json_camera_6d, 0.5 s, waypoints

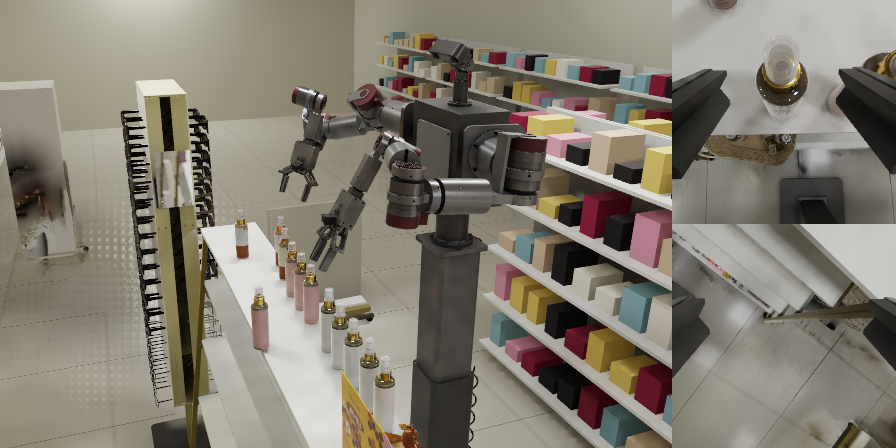R -155 -93 2334, -30 93 22, -83 -36 42, 82. L -46 102 1709, -46 88 13, -34 -32 89, 59. Camera 848, 0 -94 -34
{"right": {"position": [-0.155, -0.093, 2.334], "rotation": [-0.473, 0.053, -0.880, -0.830, -0.363, 0.424], "gripper": 0.082}, "left": {"position": [-0.046, 0.102, 1.709], "rotation": [-0.818, -0.364, -0.446, -0.343, -0.315, 0.885], "gripper": 0.059}}

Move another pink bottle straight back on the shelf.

{"right": {"position": [-0.156, -0.093, 2.334], "rotation": [-0.472, 0.052, -0.880, -0.830, -0.363, 0.424], "gripper": 0.082}, "left": {"position": [-0.066, 0.164, 1.723], "rotation": [-0.816, -0.364, -0.448, -0.344, -0.316, 0.884], "gripper": 0.055}}
